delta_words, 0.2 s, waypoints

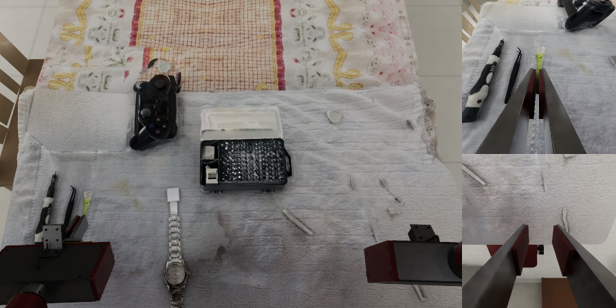R 247 526 29, -1 100 0, 100 1 -3, 28. L -270 584 108, -2 67 75, 100 -1 3, 3. Camera 624, -1 92 38, 100 1 0

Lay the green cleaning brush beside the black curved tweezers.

R right 47 down 17 near 9 ccw 8 tipright 1 open 1 L left 3 down 18 away 1 ccw 1 close 3
